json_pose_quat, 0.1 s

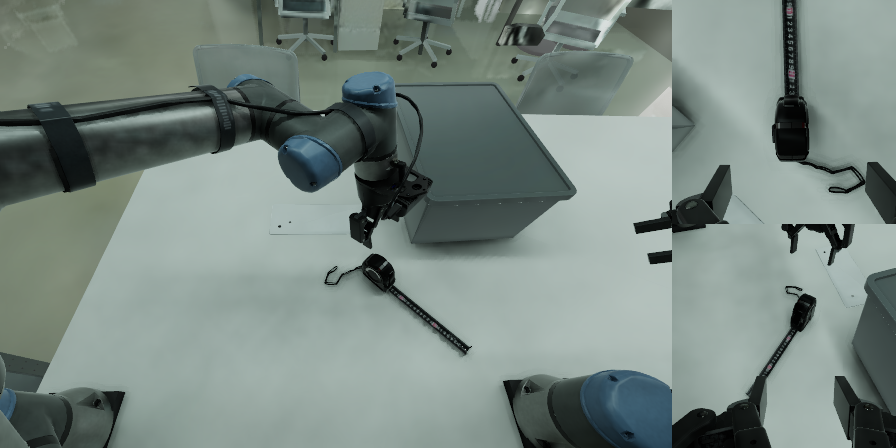R 202 -477 384, 18 69 -70, 97 -25 -1, 47. L 337 -135 201, -16 -21 -97, -70 71 -4, 88. Camera 2 -5 721, 57 -5 -82, -3 -100 4
{"right": {"position": [0.202, -0.477, 0.384], "rotation": [0.238, -0.731, -0.563, -0.303], "gripper": 0.047}, "left": {"position": [0.337, -0.135, 0.201], "rotation": [0.113, 0.375, -0.918, 0.068], "gripper": 0.088}}

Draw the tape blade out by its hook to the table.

{"done": true}
